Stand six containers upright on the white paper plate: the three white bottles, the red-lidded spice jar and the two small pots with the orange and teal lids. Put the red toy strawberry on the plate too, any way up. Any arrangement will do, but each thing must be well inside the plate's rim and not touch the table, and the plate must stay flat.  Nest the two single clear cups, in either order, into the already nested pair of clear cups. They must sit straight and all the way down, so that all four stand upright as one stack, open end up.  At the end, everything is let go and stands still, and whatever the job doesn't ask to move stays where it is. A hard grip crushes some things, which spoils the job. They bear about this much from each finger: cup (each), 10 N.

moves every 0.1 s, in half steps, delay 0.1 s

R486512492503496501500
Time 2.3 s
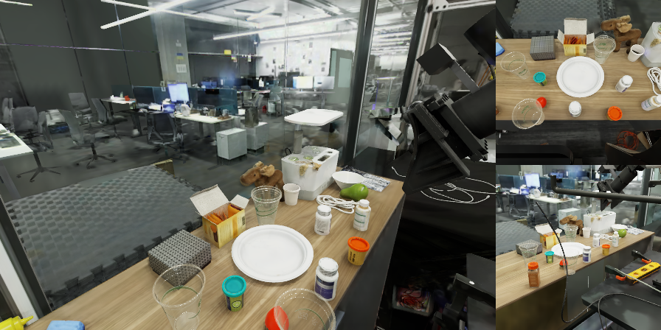C521 R565545334445569548566501575073

R470524483508492502500
R452540472511486503460
R445562464511484503460
R444572465513486502468
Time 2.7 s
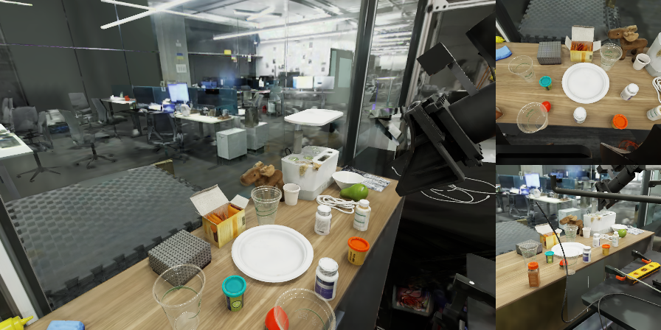C521 R559546331440564548562499579049

R444570470514486504490
R440562471516486505508
R438560475517486506500
R437564473517486506500
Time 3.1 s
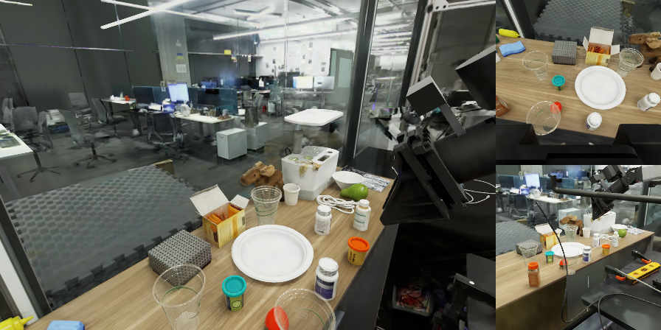C521 R550554325434560545554495584029

R437574473516486505500
R440582474515484503500
R440580474517484502500
R441576473518482504500
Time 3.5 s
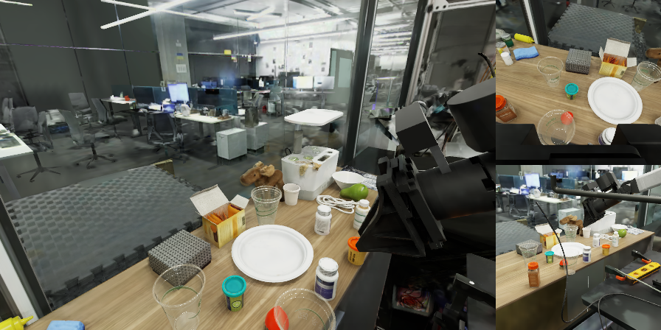C521 R540562319427553543546492588028

R439574470519482505500
R441574469519482505500
R444572470517482506500
R464558481514488504500
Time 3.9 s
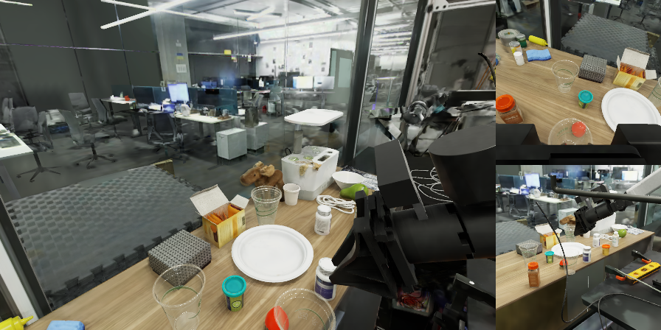C521 R529570314420546539538487592028

R472552483513488502500
R475548484513490502500
R475556480512488500500
R486562478509490495500
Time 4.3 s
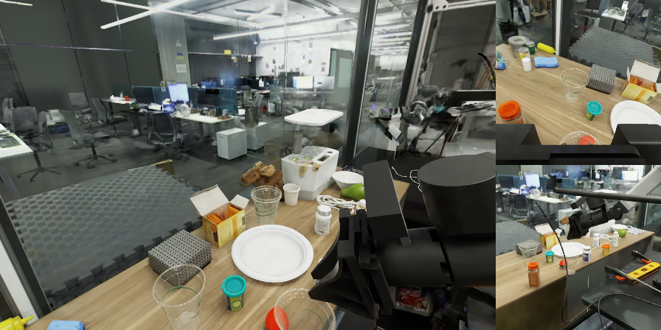C521 R522573311415538537533484593028

R495562482508492493500
R498556485508492493500
R500554484507492492500
R503556485506492490500
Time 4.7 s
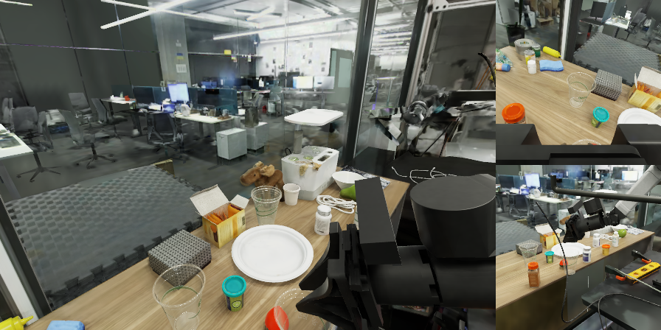C521 R518576310413535535530482594028

R505558484506492490500
R505560484504494491500
R506560483503494489500
R512558484502494487500
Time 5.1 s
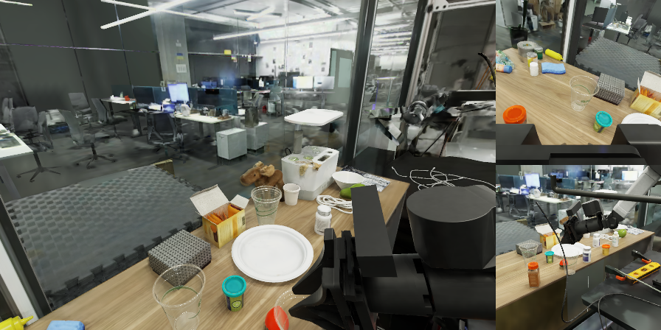C521 R516577309412532534529481594028

R516554488502496487500
R518552492501496486500
R520554491501496486500
R522556490500496484500
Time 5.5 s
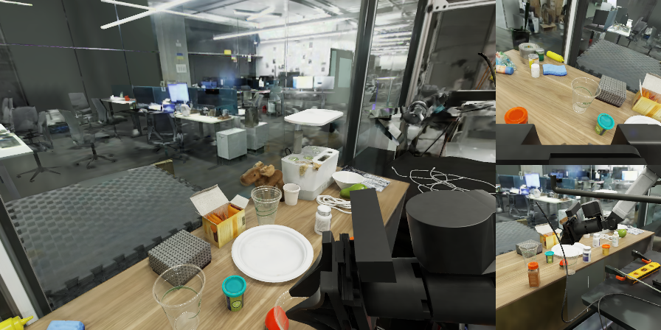C521 R515577308411531533528480594028

R522556490500496484500
R520550491501498486500
R512532493501498490500
R504512495
